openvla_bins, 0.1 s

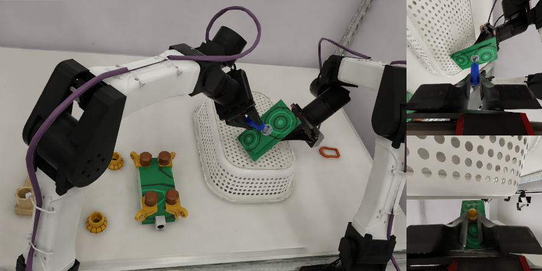R 175 0 893, -77 62 17, 44 70 -56, 22. L 109 -33 800, 55 24 80, 81 -38 -45, 21. Camera 731, 19 -68 -71

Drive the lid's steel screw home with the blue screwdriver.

128 128 128 128 128 128 0 129 128 129 128 128 128 0
